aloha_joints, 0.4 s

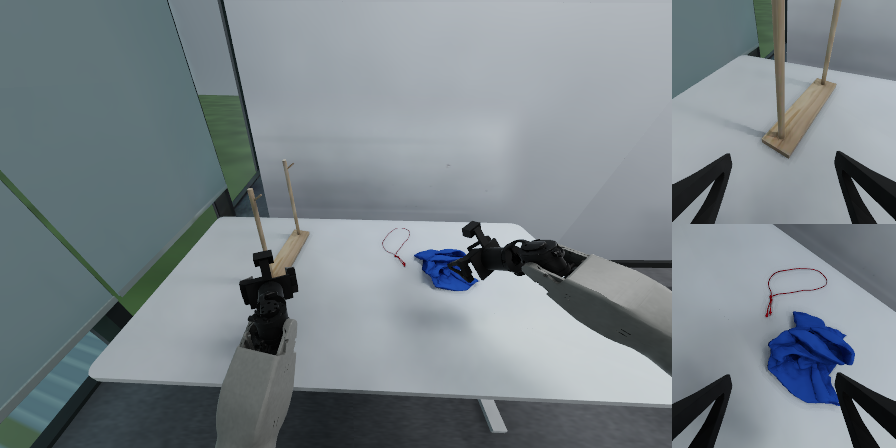R joints -23 -67 27 113 -53 -49 2, 619 -315 198, 70 25 -67, 52 -82 24, 89. L joints -4 3 -7 -127 18 50 -38, 559 248 185, 88 32 -35, 34 -94 0, 89. Torso joints -415. Base. Camera 153 61 654, 81 0 -58, 0 -100 0
[-0.071, 0.059, -0.115, -2.213, 0.308, 0.866, -0.661, 0.99, -0.393, -1.165, 0.477, 1.979, -0.930, -0.852, 0.043, 0.99, -0.415, 0.000, 0.000, 0.000]

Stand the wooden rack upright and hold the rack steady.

[-0.071, 0.059, -0.115, -2.213, 0.307, 0.866, -0.660, 0.99, -0.393, -1.164, 0.476, 1.979, -0.929, -0.852, 0.043, 0.99, -0.415, 0.018, 0.008, 0.000]
